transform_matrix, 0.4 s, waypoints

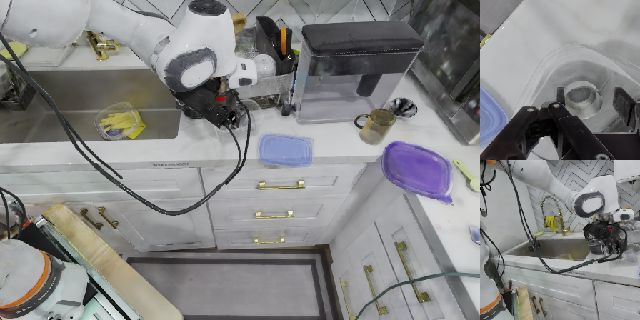R 582 -97 42, 15 4 -99, 9 99 5, 53. Camera 163 -448 569, 49 36 -79, 59 -81 0
matrix: -0.984 0.090 0.151 0.582 0.096 0.995 0.035 -0.097 -0.147 0.049 -0.988 0.042; gripper: 0.053

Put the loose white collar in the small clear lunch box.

matrix: -0.985 0.092 0.148 0.580 0.097 0.995 0.027 -0.100 -0.145 0.041 -0.989 0.042; gripper: 0.052
